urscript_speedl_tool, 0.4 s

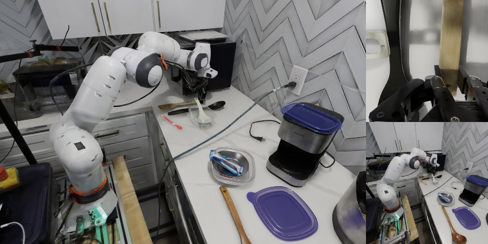R 101 553 1036, 0 100 1, -22 -1 97, 25. Camera 582, -1 57 82, 100 2 0

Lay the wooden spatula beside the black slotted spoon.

speedl(in_tool([0.000, 0.000, 0.014, 0.00, 0.00, 0.00]), a=5)
rq_move(255)
